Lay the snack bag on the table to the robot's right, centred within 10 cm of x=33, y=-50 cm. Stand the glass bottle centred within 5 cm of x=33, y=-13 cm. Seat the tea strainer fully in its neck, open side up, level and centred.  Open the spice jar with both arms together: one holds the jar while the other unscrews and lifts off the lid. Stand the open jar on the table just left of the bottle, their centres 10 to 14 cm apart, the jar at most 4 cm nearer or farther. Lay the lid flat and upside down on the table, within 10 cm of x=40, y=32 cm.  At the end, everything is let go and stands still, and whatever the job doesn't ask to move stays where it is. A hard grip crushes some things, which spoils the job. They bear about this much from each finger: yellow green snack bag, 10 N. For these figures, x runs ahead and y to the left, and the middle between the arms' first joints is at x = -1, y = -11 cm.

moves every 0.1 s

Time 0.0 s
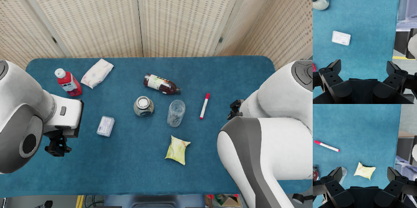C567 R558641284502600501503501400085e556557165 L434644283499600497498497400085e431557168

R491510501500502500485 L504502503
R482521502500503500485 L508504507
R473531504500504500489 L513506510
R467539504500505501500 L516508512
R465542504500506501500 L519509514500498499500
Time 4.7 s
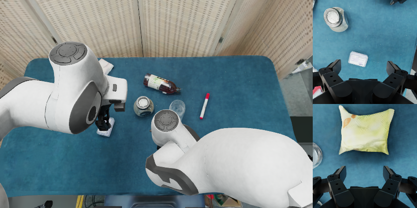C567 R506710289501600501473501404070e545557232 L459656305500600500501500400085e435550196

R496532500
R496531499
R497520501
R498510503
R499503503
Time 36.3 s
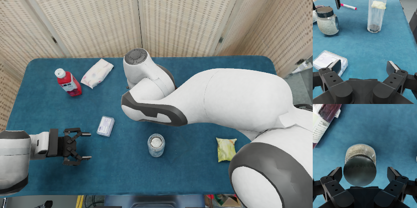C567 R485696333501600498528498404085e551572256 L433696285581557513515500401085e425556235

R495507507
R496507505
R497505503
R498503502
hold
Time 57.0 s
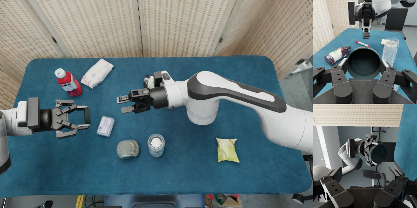C567 R468646310402499478499600501085e618620252 L437659304590538520521502402059e421551217

R544483506 L466527493497503526490
R538478505 L466530494497503526490
R532470504 L467531495497503526490
R529466504 L467531495497503525490
R520475503 L466531495497503525490
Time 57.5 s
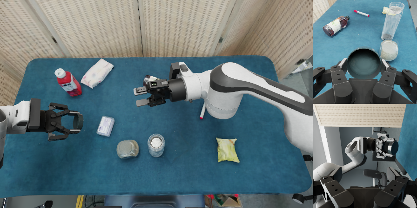C567 R481636312402499478498600502085e623613243 L425672303574566515518502402059e422551215

R512487502 L466532495497503525490
R506497501 L466534494497503526490
R503501500 L467536493496503526490
R503501501 L467537493496503526490
R503501501 L467537493496503526490
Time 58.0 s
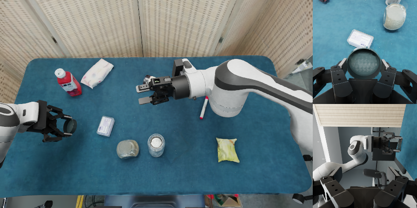C567 R483634312402500478500600501085e624611241 L411684302549586510515503401059e423551218

R503501501 L466537493496503526490
R503501501 L467537494496503525490
R503501501 L468537495496503525490
R503500501 L468537496496503526490
L471539496496503526490
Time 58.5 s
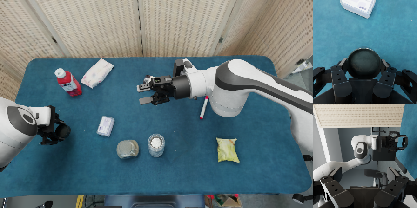C567 R484634313402500478500600500085e624611241 L398697301520598504513502401059e424553227

L474541497496504526490
L480543498497503519490
L483545499498503512490
L487540499499502506490
L491533500500502503490
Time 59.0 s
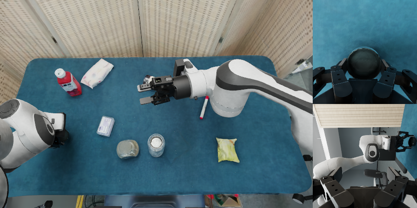C567 R484634313402499478500600499085e624611241 L392712299501600500512499401059e426559240

L493522503
L494513504
L495506505
L496502505
L497500504
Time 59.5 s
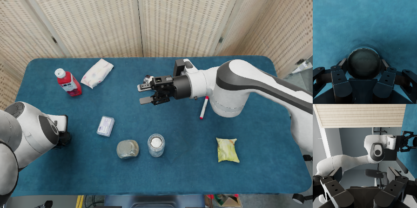C567 R484634313402498478499600499085e624612241 L391717299501600499512499401059e425562246

L497500504
L498500503501502501526
L498500502501501501526
L499485501500501501526
L499473501500501500519
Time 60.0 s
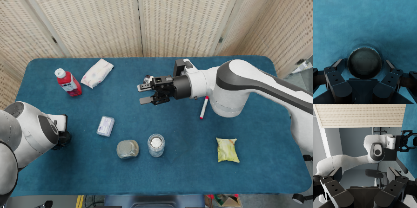C567 R484634313402499478499600499085e624612241 L390716300499600500510500401078e425561245

L500471500500501500511
L504465498
L507465495
L508467493
L509470491
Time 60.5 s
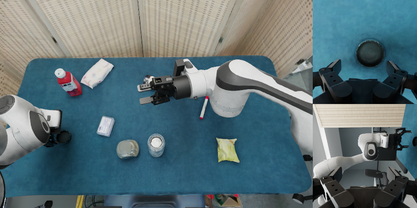C567 R484634313402499478499600500085e624612241 L388707303499600502508502400084e425558238

L510475489
L510479488
L510482488
L509484488
L508484488
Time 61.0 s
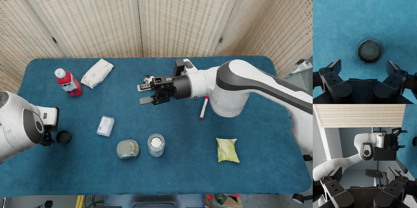C567 R484634313402499478499600500085e624612241 L388701303499600502508502400084e425555232

L508485488
L508487489
L509490489
L509492489
L508494488
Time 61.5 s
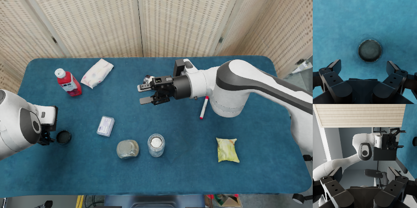C567 R484634313402499478499600500085e624612241 L389699303499600502509502400084e424554229

L508495488
L507495488
L507495489
L507495491
L505496494
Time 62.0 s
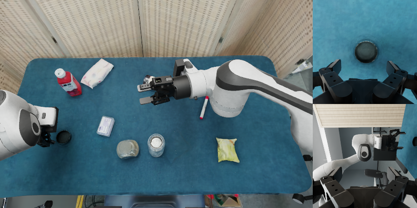C567 R484634313402499478499600500085e624612241 L390698300500600500509500400084e424553227

L503498497
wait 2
L499501501
L499501501
L499501501
L499501501
L499501501
L499501501
L499501501
L499501501
L499501501
L499501501
L499501501
L499501501
L499501501
L499501501
L499501502
L499500502
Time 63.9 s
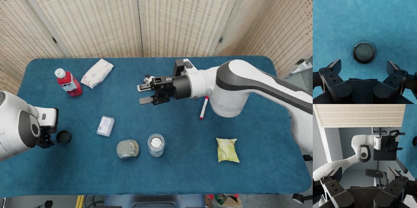C567 R484634313402499478499600500085e624612241 L391697300500600500510500400084e424553225

L499500502
hold
hold
hold
hold
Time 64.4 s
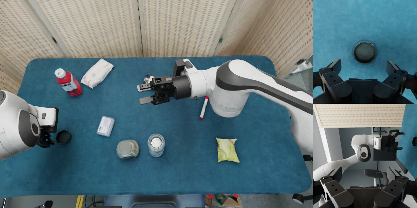C567 R484634313402499478499600500085e624612241 L390697300500600500510500400084e424553226

hold
hold
hold
hold
hold
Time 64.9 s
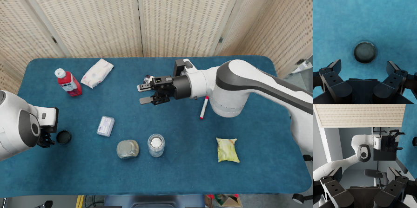C567 R484634313402499478499600500085e624612241 L390697300500600500510500400084e424553226

hold
hold
hold
hold
hold
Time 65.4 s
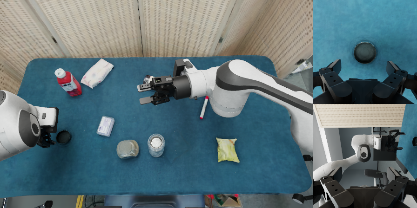C567 R484634313402499478499600500085e624612241 L391697300500600500510500400084e424553226

done
